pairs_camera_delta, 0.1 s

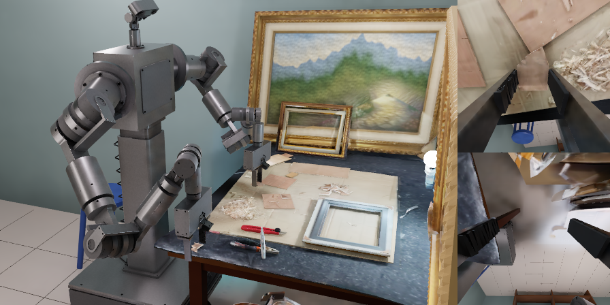R -99 284 1436, 1 94 34, -35 32 -88, 96. L 121 126 2068, 0 94 34, -52 29 -80, 39. Camera 884, 0 -94 -34

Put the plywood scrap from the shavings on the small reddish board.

L: position x=+37 y=-13 z=+45 rotation rx=+0.0 ry=-1.9 rz=-0.7 grip=-5
